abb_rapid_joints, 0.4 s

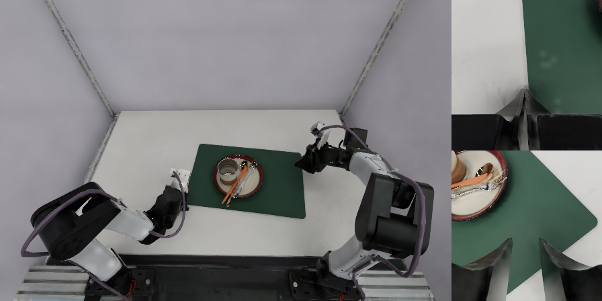R joints -16 93 57 -19 -56 -37, 376 -280 117, 55 70 -46, 71 -68 -18, 35. L joints -42 94 16 50 -30 -9, 301 149 19, 90 -13 -41, -19 -98 -10, 0. Camera -114 -34 796, 62 3 -78, 2 -100 -2
T_ROB_R: MoveAbsJ [-15.6,92.9,57.5,-19.2,-55.6,-37.2], vmax, fine, tool0;
T_ROB_R: g_MoveTo 35.3;
T_ROB_L: MoveAbsJ [-41.5,93.9,16.1,50.2,-29.8,-8.6], vmax, fine, tool0;
T_ROB_L: g_MoveTo 0.0;

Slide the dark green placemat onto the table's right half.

T_ROB_R: MoveAbsJ [-4.0,73.0,41.7,-4.3,-42.7,-20.2], vmax, fine, tool0;
T_ROB_R: g_MoveTo 59.7;
T_ROB_L: MoveAbsJ [-52.0,98.6,21.6,47.6,-34.8,-17.5], vmax, fine, tool0;
